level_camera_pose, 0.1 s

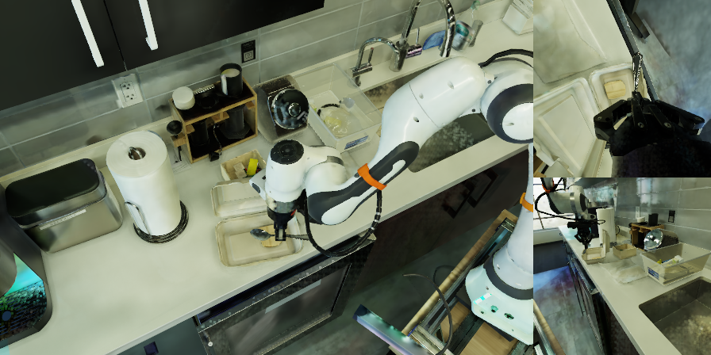R 37 1051 571, -2 100 -2, -2 -2 -100, 7. Camera 1164, 0 81 59, 100 0 0
R509763393498600498498498400007

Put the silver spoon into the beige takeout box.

R499766391500600500513500401000
